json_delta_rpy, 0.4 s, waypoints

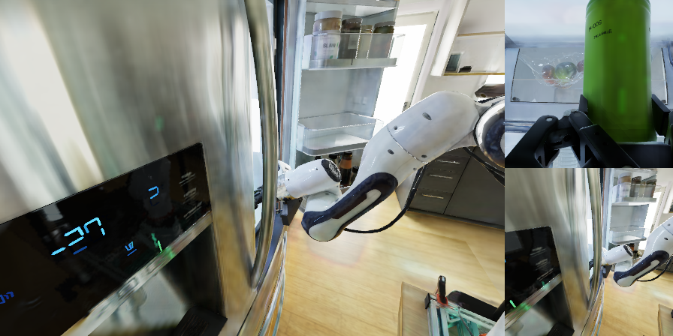R 704 -36 174, 83 5 -56, -8 100 -3, 58. Camera 322 455 607, 52 -74 -43, -82 -57 -3

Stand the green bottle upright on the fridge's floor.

{"arm": {"position": {"x": 86.5, "y": 78.8, "z": -31.3}, "rotation": {"roll": 1.3, "pitch": 0.0, "yaw": 14.8}, "grip": 0.21}}
